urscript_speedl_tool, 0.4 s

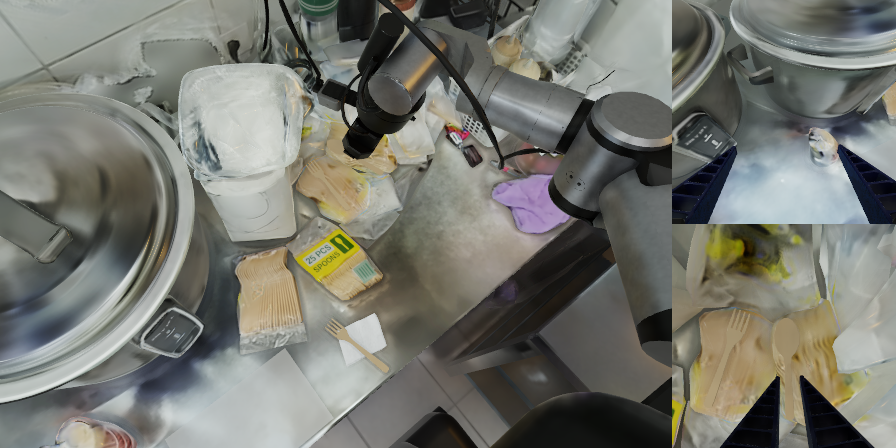R 40 714 462, -29 94 19, 49 -2 87, 22. L -422 514 -136, -22 57 79, 97 1 25, 103. Camera 775, 0 92 39, 100 0 0

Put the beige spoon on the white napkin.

speedl(in_tool([-0.010, -0.003, 0.023, -0.25, 0.00, -0.09]), a=5) # right
rq_move(199) # right
speedl(in_tool([0.000, 0.000, 0.000, 0.00, 0.00, 0.00]), a=5) # left
rq_move(0) # left
